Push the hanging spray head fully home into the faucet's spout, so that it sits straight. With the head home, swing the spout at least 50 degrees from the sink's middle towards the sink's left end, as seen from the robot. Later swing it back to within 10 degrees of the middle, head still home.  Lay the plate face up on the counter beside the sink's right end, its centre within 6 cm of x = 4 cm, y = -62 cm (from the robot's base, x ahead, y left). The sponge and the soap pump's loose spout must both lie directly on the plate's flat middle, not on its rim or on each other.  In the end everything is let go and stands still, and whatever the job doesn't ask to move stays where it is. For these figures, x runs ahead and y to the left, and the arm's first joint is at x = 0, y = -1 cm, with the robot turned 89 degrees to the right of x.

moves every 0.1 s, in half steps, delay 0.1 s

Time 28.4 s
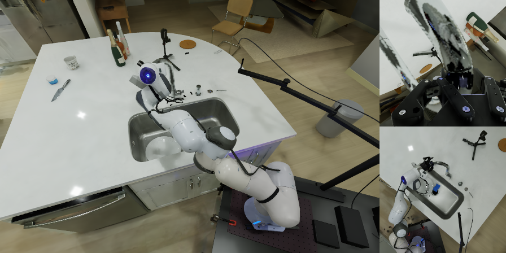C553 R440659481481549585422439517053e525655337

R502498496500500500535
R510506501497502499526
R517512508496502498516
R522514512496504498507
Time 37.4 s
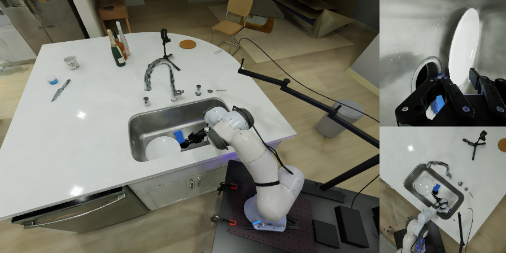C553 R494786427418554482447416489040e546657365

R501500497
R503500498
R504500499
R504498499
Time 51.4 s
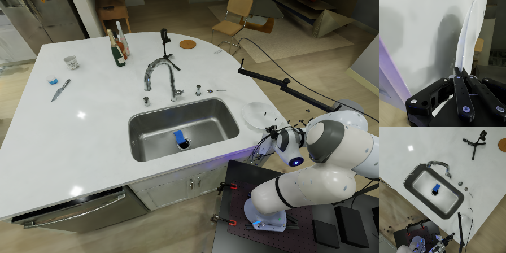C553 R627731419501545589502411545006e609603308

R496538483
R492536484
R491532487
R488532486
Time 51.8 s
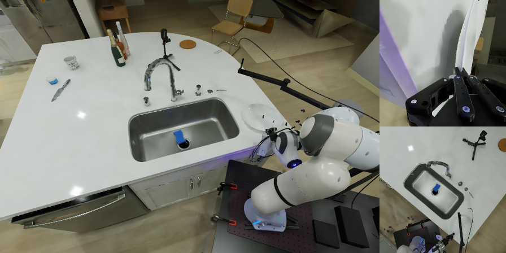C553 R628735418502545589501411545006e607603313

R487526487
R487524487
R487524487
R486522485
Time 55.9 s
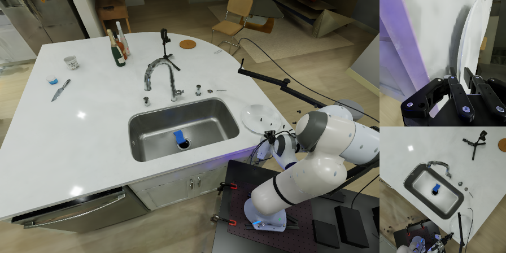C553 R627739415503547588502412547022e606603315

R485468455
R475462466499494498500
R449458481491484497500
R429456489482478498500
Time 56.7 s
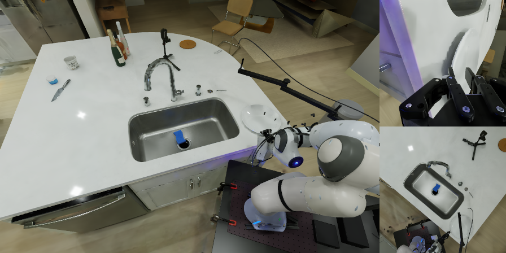C553 R614731410493557582494418557026e612604296

R426490518465470494500
R442494514471476495500
R436492523473474491500
R434496524472472490500
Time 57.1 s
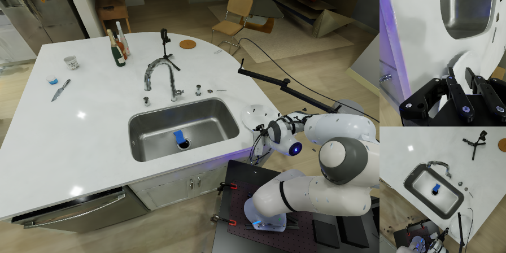C553 R603729412482567572484426565026e614604298

R451502520476478489500
R447504532484476487500
R444506542491474482500
R453508538492476481500
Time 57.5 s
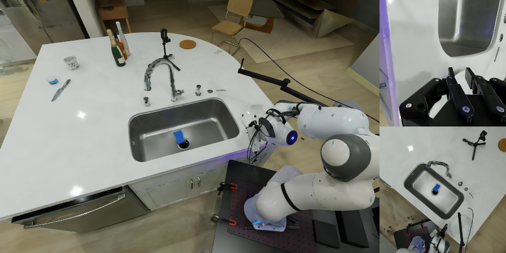C553 R592728415475573564473431567026e616604304

R447512544495472477500
R442514550495470474500
R448512548496472476500
R442512554498472475500
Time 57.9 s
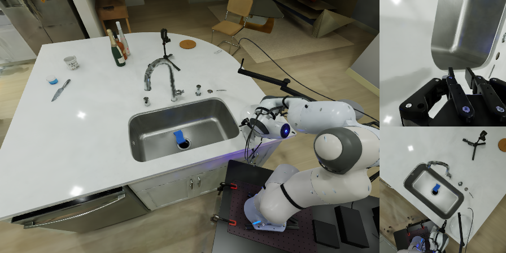C553 R582728419470575559458434562026e613604311

R436512559500470474500
R444512556501472476500
R436512559504470476500
R430514560504468476500
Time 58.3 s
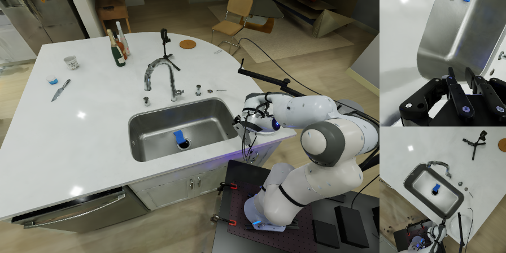C553 R573729425468577555443438554026e605603318

R437514558503470479500
R432514561502468477500
R426516563504466476500
R432514557502470477500
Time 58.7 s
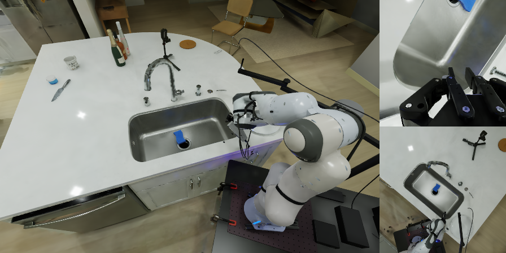C553 R563729431465578551430442542026e595603322

R425516557504470476500
R417518556502468475500
R423518550502470477500
R416526543500472474510
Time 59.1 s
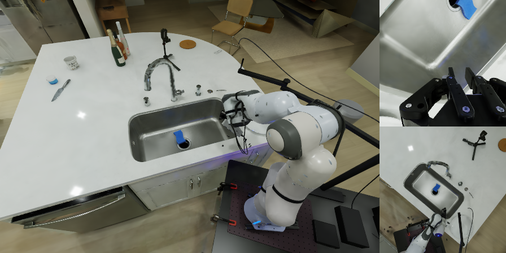C553 R553729438464580547420447528026e584605326

R409532536500474471510
R407534530500476471508
R401540520499478469514
R399544514498480468514
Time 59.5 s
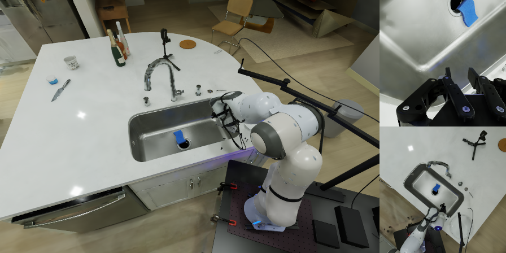C553 R542732441466584543412456517037e573608328

R397546510499480465512
R421538511499486472500
R421540511500486471515
R419540512502486470515
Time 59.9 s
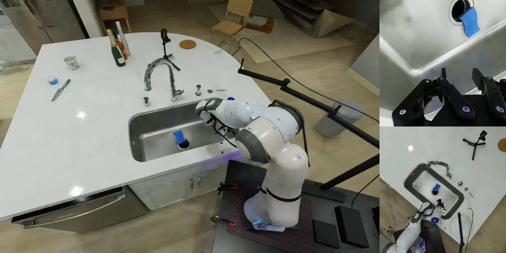C553 R529736441473588539406467509051e561612328

R408540510501484468513
R423534510500488474500
R420536509500488471515
R416538510499486469515
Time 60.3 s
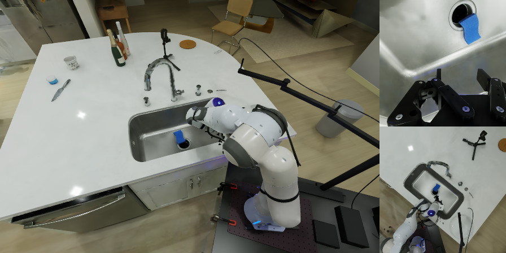C553 R518740440480591537403478502066e551617326

R406540509500484467512
R423534510501486473500
R426546510502488475508
R427558509502490475508
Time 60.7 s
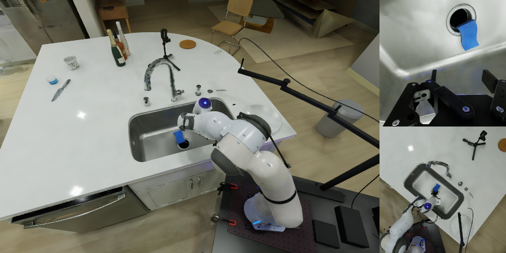C553 R508744440487593535401488496081e541624324

R423566510501490476507
R423580510501492480500
R427596509502494484500
R433606511502496489500
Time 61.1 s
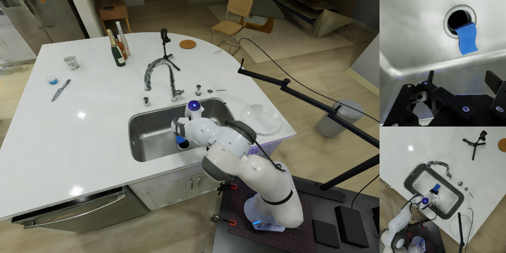C553 R499750441493593535400496492088e533633323

R450588511502496492500
R451588513
R447590513
R437598513
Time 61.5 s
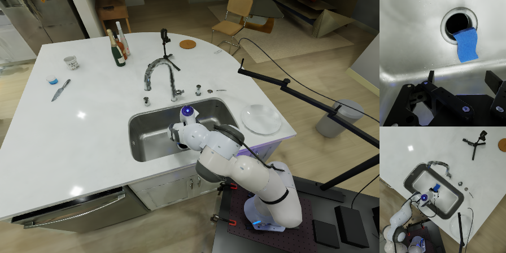C553 R494762441497594534400500490088e527642326

R444584510
R447584511
R451582508
R449578507
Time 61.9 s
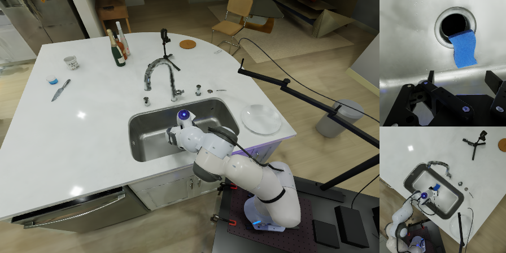C553 R490771443497594535401501490088e524649329

R453574505
R457568504
R461560502
R464554500
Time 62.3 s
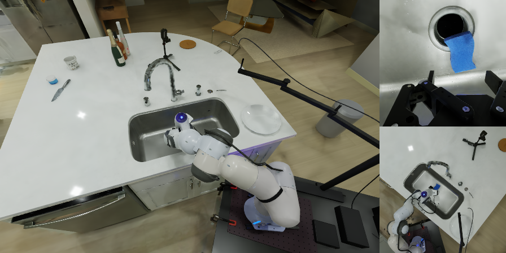C553 R486778444498594535401501490088e522655331

R467548498
R469548496
R469548496
R469548496
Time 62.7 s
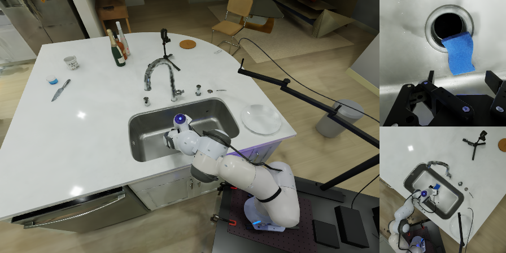C553 R484781444498594535401501490088e522658332

R471544495
R474540493
R476536492
R477532491
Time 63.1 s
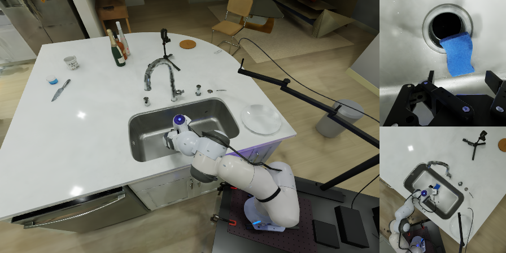C553 R483783445498594535401501490088e521660333

R479530490
R480530492
R483528492
R491520497
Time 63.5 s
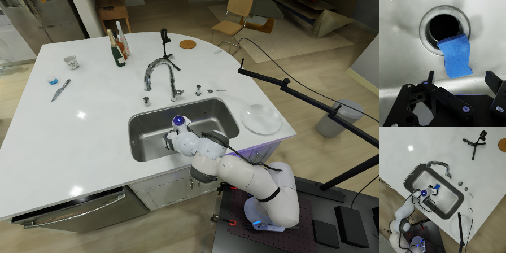C553 R482785444497593535401500490088e521662333

R496510501
hold
R499496503
R500494500
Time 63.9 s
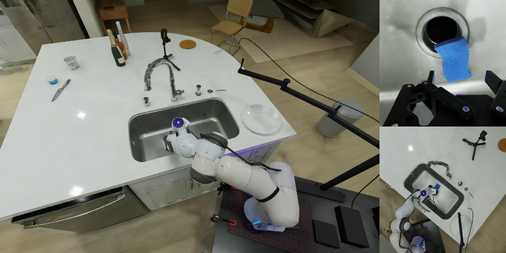C553 R481787444497593536401501490088e520664333

R501496497
R501496494
R501498494
R501498494
R501498494
R501498494
R501498494
R502506499
R499514503
R495538515
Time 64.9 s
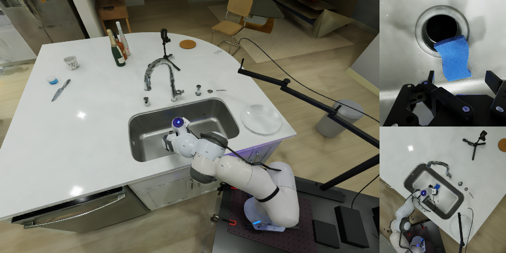C553 R480787444497593536401500490088e520664334

R494560528
R493578540
R493590548
R492588546
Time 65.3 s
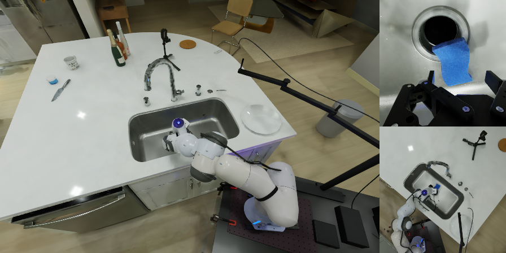C553 R480793446496594535401499490088e521668336

R490582540
R489568531
R489554527
R492538520
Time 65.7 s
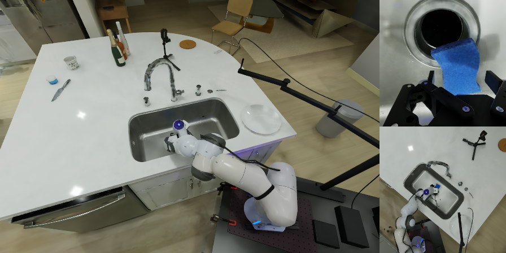C553 R480802450496594535400499490088e521678341

R493528514
R495520510
R497516509
R500514507499500498460
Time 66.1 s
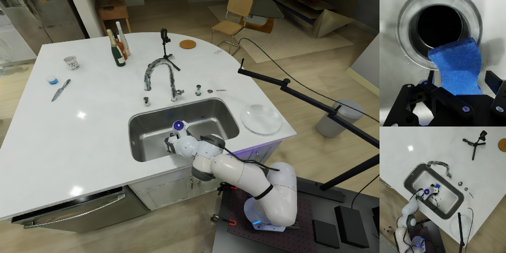C553 R479805451496593536400499490088e522681342

R502516506499500496460
R503516505499500496460
R502512503498500497460
R501506502499500498460
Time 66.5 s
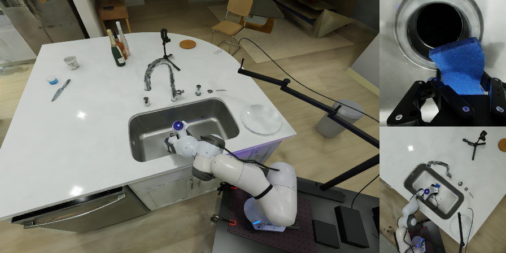C553 R479806452496593536400500490062e522682343

R500504500499500498460
R502506499499500498460
R503506498499500498460
R503506498499500498460
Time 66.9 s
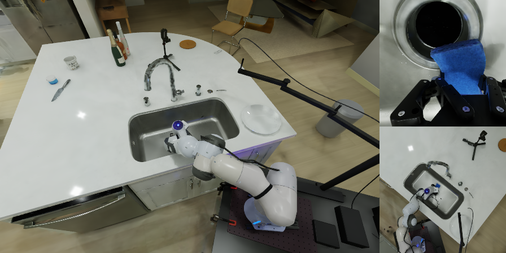C553 R478806452496594535400500491055e522683343

R503506498
R503506498
R503506498
R503506498
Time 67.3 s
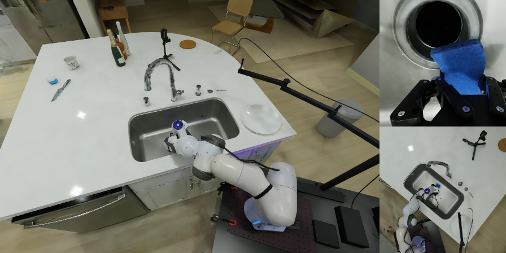C553 R478806452496594535400500490055e522683343

R503496498
R503486498
R505454497
R507422496
R509378492
R512342482
R518320469
